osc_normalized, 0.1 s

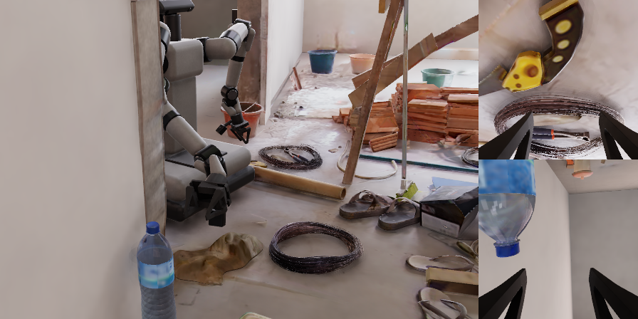R 533 -582 313, 20 -94 -26, 98 20 5, 55. L -11 469 121, 20 20 -96, -83 55 -6, 59. Camera 1239 -1474 866, -52 79 -34, 84 55 0

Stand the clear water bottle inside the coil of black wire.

[-0.094, -0.062, 0.003, -0.006, 0.022, -0.114, -0.25, 0.000, 0.000, 0.000, 0.000, 0.000, 0.000, -0.33]
